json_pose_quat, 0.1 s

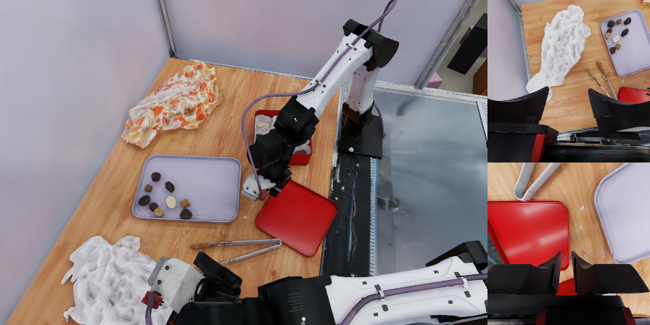R 220 15 57, 13 40 -91, 95 -32 0, 22. L 301 368 232, 75 -12 -64, -16 -99 0, 86. Camera 192 428 817, 14 -54 -83, -97 -24 -1
{"right": {"position": [0.220, 0.015, 0.057], "rotation": [0.128, -0.792, -0.571, -0.175], "gripper": 0.022}, "left": {"position": [0.301, 0.368, 0.232], "rotation": [0.034, 0.904, -0.073, 0.420], "gripper": 0.086}}

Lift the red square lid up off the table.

{"right": {"position": [0.223, 0.016, 0.043], "rotation": [0.131, -0.791, -0.570, -0.181], "gripper": 0.021}, "left": {"position": [0.301, 0.367, 0.232]}}
